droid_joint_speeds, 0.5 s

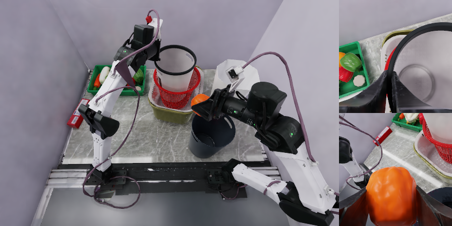R joints 35 51 81 -45 -12 25, 176 -114 424, 64 73 -25, 59 -67 -45, 65. L joints -31 120 141 -45 -11 -5, 502 49 377, 87 -29 -40, -31 -95 0, 9. Camera -124 6 864, 51 -2 -86, -1 -100 2

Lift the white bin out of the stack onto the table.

[0.00, 0.00, 0.00, 0.00, 0.00, 0.00, 0.73, 0.01, -0.11, -0.01, 0.02, 0.00, 0.00, 1.00]
